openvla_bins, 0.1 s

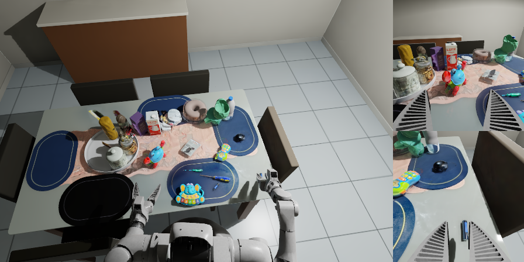R 396 269 1382, -1 -16 99, 100 -1 1, 41. L -262 293 1236, 4 -58 82, 100 4 -2, 119. Camera 1380, -1 -56 -83

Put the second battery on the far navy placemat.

129 127 131 126 127 127 90 128 128 128 128 128 128 253
